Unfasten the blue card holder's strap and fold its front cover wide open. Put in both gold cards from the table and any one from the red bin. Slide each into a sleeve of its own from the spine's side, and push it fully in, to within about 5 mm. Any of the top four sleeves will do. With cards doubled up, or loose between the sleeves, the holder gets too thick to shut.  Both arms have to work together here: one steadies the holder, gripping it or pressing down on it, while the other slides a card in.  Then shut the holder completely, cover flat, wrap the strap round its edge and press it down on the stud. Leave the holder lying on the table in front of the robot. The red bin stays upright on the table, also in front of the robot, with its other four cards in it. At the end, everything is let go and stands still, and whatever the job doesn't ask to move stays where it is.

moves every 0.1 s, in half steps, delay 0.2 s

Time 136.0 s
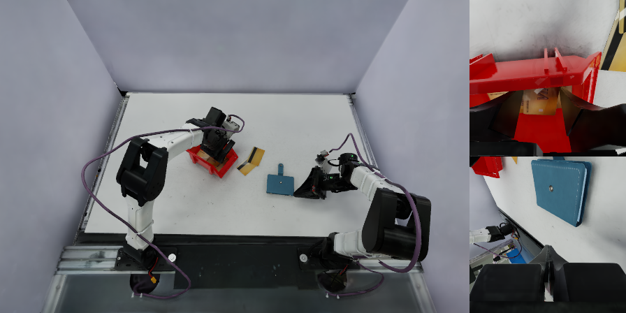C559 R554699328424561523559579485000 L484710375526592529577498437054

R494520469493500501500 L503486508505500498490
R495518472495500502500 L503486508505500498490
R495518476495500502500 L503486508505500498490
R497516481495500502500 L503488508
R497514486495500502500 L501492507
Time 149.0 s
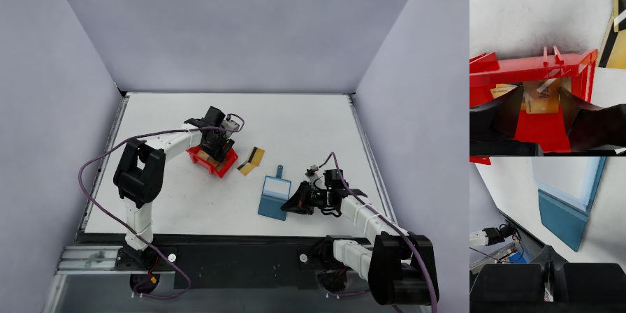C559 R542703318425561526558579480000 L484708374527591531578499437053

L498472499500486500490
L498468495500490500490
L499464493
L499464491
L498464490
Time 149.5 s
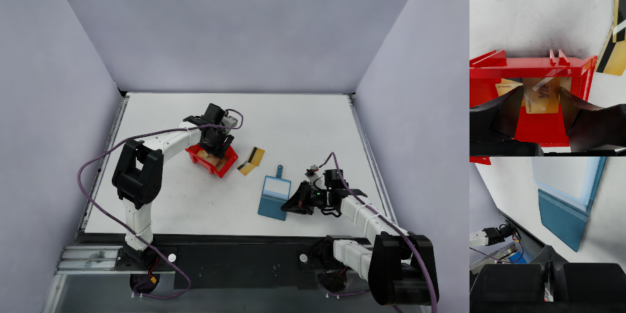C559 R542703318425561526558579480000 L484704376525590535583499444053

L498466488
L498462488
L497460488494500504490
L497456486494502504490
L497456486495502502490
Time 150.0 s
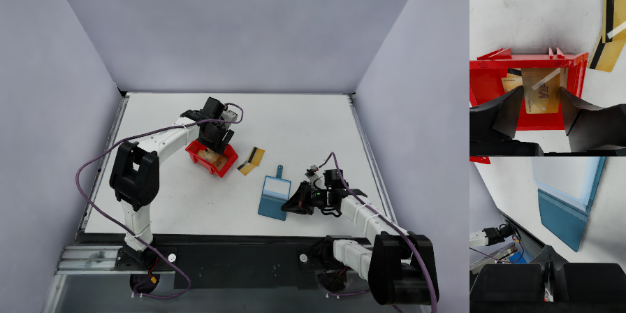C559 R542703318425561526558579480000 L484696377525590536583499444053

L496458483494502504490
L494460482494502504490
L494472482494500504490
L494488482494500504490
L494502482494502504490
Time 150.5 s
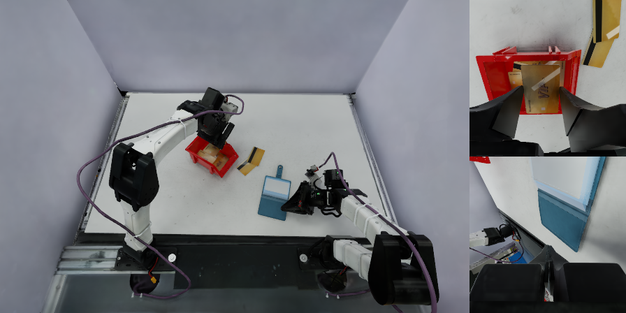C559 R542703318425561526558579480000 L484687377526590536583499444053

L496506485494502504490
L498504488
L498504490
L501502494
hold
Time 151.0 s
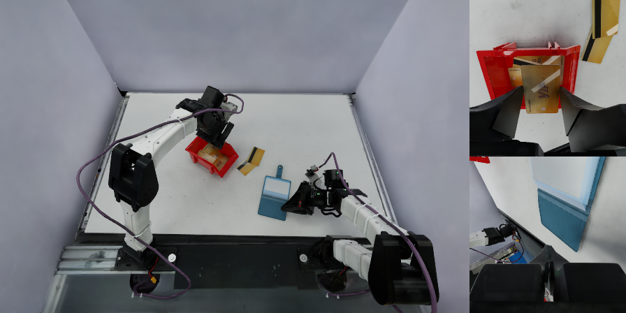C559 R542703318425562525558579480000 L483687375524591534583499444053

hold
hold
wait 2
R499474502500500500540
R498448506500500500540
R494444524512490497540
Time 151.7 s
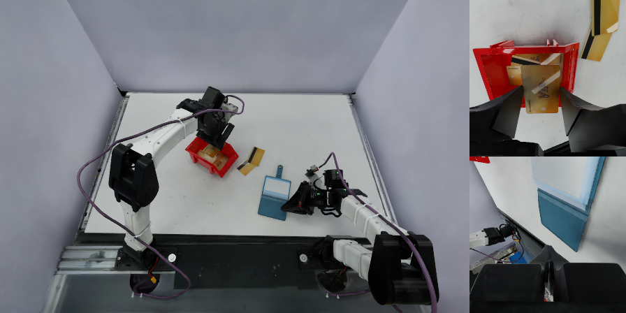C559 R542704317425562525558579479007 L484687375524591533583499444053

R490446548528482490540
R487468560536474487540
R489486567540470482539
R490492579547468481517
R490490589556468481510
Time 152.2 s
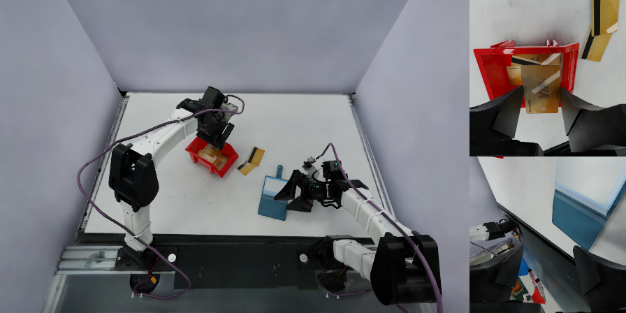C559 R540697322424562521562578491084 L484687375524591534583499444053

R490488594560466482500
R490486596561466480500
R491486598561466480500
R489484597561466480500
R489486597561466480500
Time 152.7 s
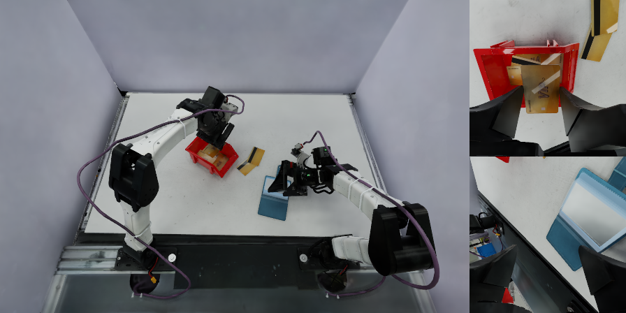C559 R537697333426564520567571522094 L484687375524591534583499444053

R490486596561466480500
R490486596560464482500
R490484596560464482500
R489484597560464482500
R487482597560464482500
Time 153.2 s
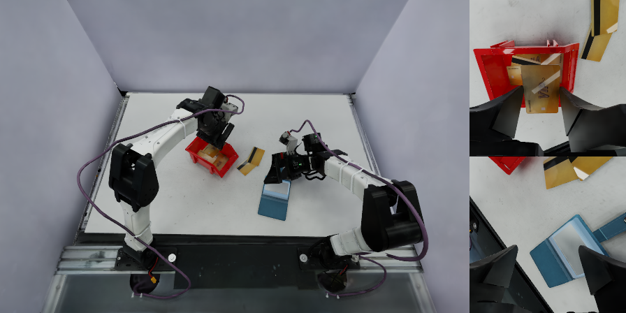C559 R534698346427565521564555553094 L484687375524591534583499444053

R485482596560464482500
R487482597560464482500
R487482597560464482500
R487482597560464482500
R484484593560464482500
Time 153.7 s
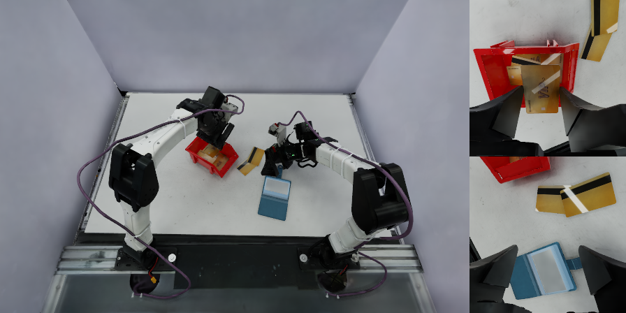C559 R531698359428566522554533578094 L484687375524591534583499444053

R484488589560464482500
R480502576548474486500
R480514567537484490500
R479522559528492495500 L513502475500510500490
R480522552523496497500 L529502447502522501490
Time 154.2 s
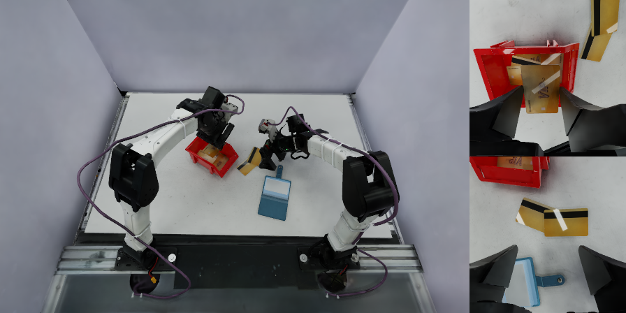C559 R528701369429567522539511591094 L484687375524591534583499444053

R481520549520500498500 L539502423500530500490
R487506540520500500500 L546502409500536500490
R491496535518500499500 L545500410501536498490
R496488529515502500500 L541506413499536497490
R498488525513502499500 L541518413497536497490
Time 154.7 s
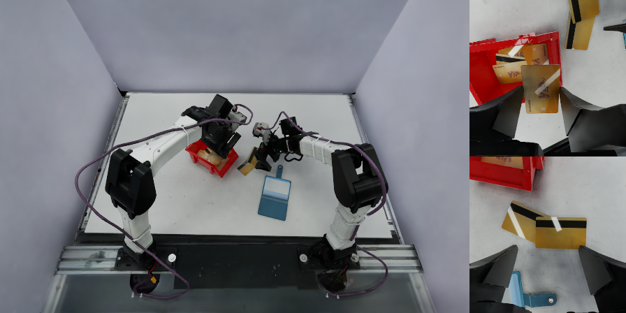C559 R525707372429567523537506593094 L491686363528591530572501431053

R499490523512502498500 L542526411496536498490
R499490522512502498500 L542532411496536498490
R499492517509502499500 L542536411497536497490
R500492515506500501500 L541538413497536497490
R499494508 L541540415497536497490
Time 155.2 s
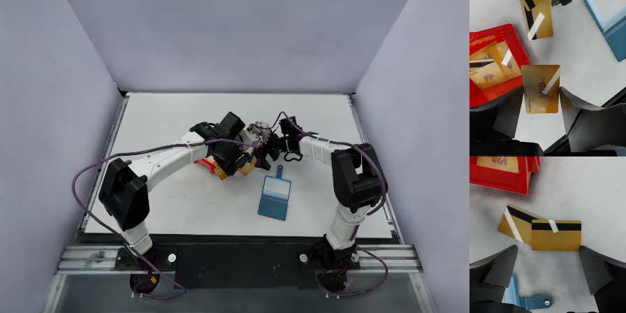C559 R524706374430566526538503593094 L499689347534591523555501416053

R499496506 L530530439497526497490
R500496504 L530536441497526497490
R500496504 L528544440497526497490
R500496504 L521542446497522497490
R500496504 L516550457497516497490
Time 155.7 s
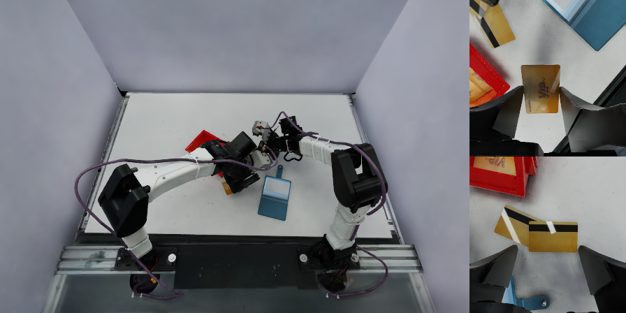C559 R524706375430566527537502593094 L505695335537591517539501408053

L508554475498508495490
L503560488
L499562491
L501548494
L501548492
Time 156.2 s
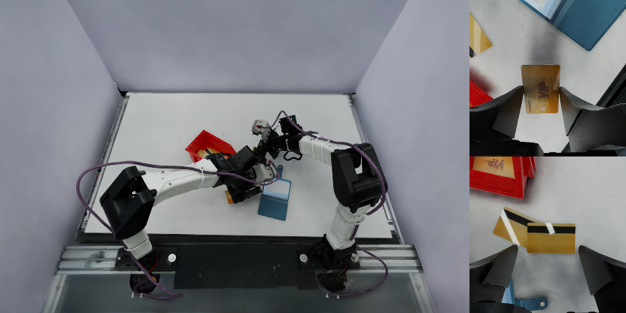C559 R524705376430565528537501593094 L507703330539591515533501406053

L498552490493502501490
L494552489492502503490
L491554485491502505490
L489552485491502505490
L489548485491502505490
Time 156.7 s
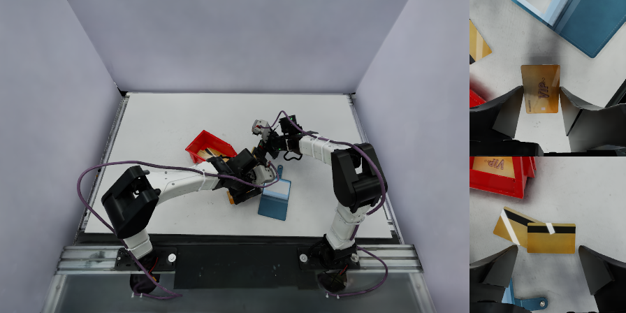C559 R524705376430565528537501593094 L509706331541589516533502406053

L489550485491502505490
L487552484491502505490
L487554484491502505490
L486554483491502505490
L487548484491502505490
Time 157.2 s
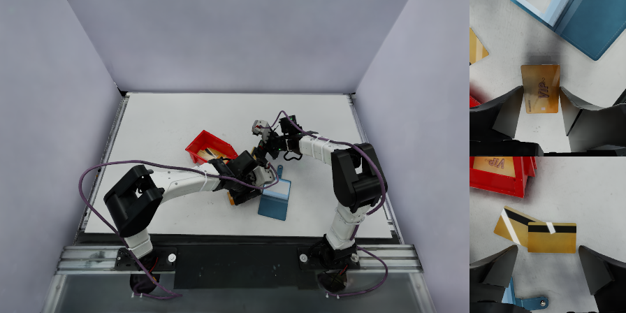C559 R524706376430566527537501593094 L509709331542589517533502406053

L487542484491502505490
L489536485491502505490
L487536484491502505490
L486534483491502505490
L487532484491500505490
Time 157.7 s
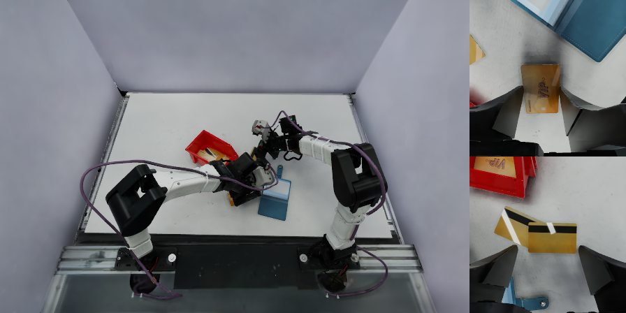C559 R524705375429565527537502593094 L509711331542589516533502406053

L492520488494500504490
L496508494
L495508496
L493508495
L493508495
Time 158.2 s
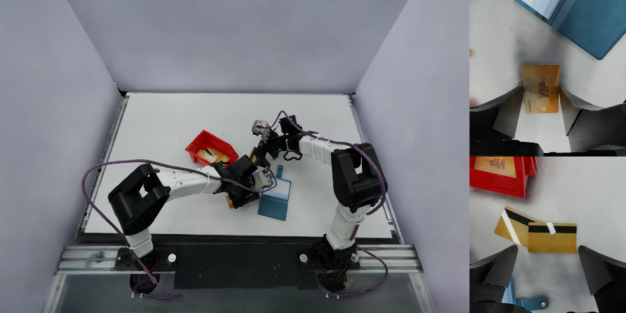C559 R524705376429565527537502593094 L508714330541590514532500405053

L493508495
L493508495
R504510502503502499500 L493508495497500503523
R508518501 L495508496497500503523
R512526503 L493484495497500503519
R517536501503504499500 L492462494
R516534498 L485440494
R513526495 L485418496
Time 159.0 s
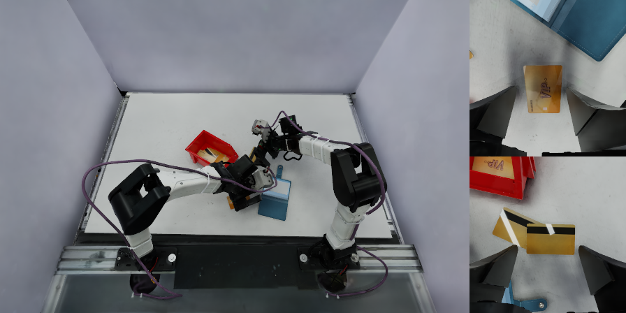C559 R524706377429565528537500593094 L508714329541590513532499405074

R508516497 L467402501493496495500
R506512496 L453392504488492486500
R507514494 L440396507484490482500
R508514492 L440410509485490485500
R508512492 L447432497483494488500
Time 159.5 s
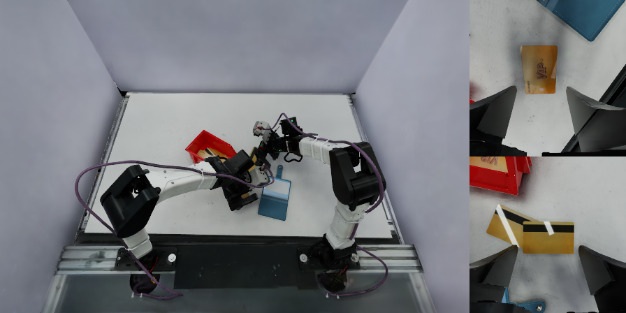C559 R525708377429565529538500593094 L501705328540591507535492407074

R505506498 L456444490486498492500
R506500502 L465448489489500491500
R503498503 L470448494493500491500
R504500502 L476450496496500489500
L477452497498500490500
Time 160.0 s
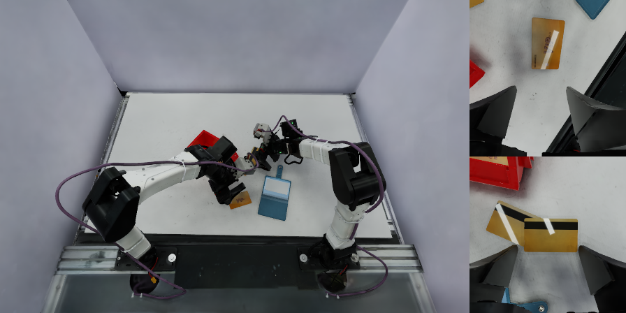C559 R526710376430565529538500592094 L493700328543590500539481410074

L479454498498500490500
L479456498499500491500
L478456499499500493500
L483458499501500494500
L487462499501500494500
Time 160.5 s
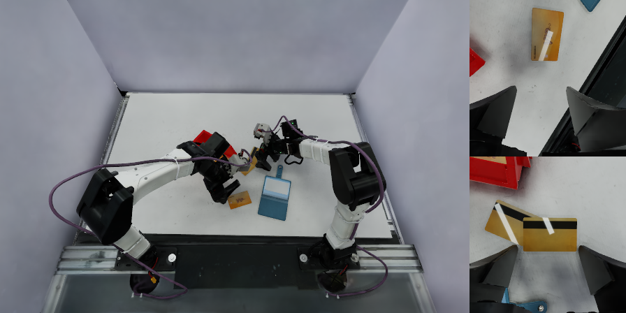C559 R526710376430565529538500592094 L490697328545589497540477411074

L494462499503500493500
L497462501505502493500
L497462503506500492500
L497462503505500493500
L498466504505500493500
